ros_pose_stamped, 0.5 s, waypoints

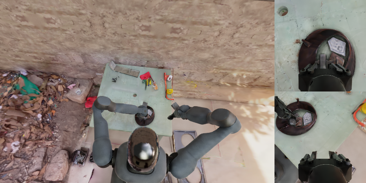R 435 -250 127, 19 17 -97, 68 -73 0, 39. L 471 -6 14, 25 -6 -97, -23 -97 0, 22. Camera -87 25 1430, 51 4 -86, 10 -99 2
right_pose: {position: {x: 0.4353, y: -0.2496, z: 0.1267}, orientation: {x: -0.924, y: -0.361, z: -0.120, w: 0.047}}
right_gripper: {position: 0.0388}
left_pose: {position: {x: 0.4713, y: -0.0061, z: 0.0136}, orientation: {x: 0.985, y: -0.117, z: 0.128, w: 0.016}}
left_gripper: {position: 0.0224}

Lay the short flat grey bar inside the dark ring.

right_pose: {position: {x: 0.4355, y: -0.2498, z: 0.1267}, orientation: {x: -0.924, y: -0.361, z: -0.120, w: 0.047}}
right_gripper: {position: 0.0382}
left_pose: {position: {x: 0.4708, y: 0.0043, z: 0.0587}, orientation: {x: 0.984, y: -0.119, z: 0.130, w: 0.016}}
left_gripper: {position: 0.0211}
